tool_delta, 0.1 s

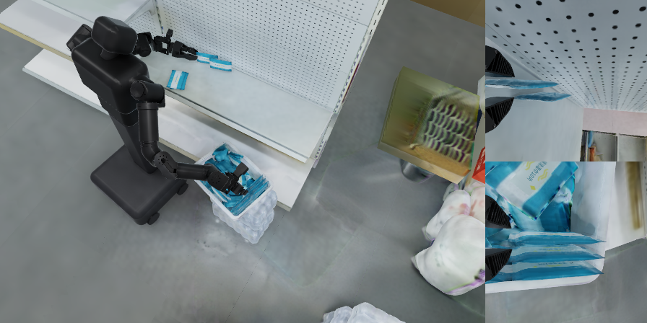R 45 1848 784, 40 90 19, 69 -16 -71, 23. L -242 1661 1577, 96 19 -22, -22 0 -97, 23. Camera 1715, 2 89 46, 100 -2 0

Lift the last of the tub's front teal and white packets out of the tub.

R505494514500500500501 L501498484501501500501
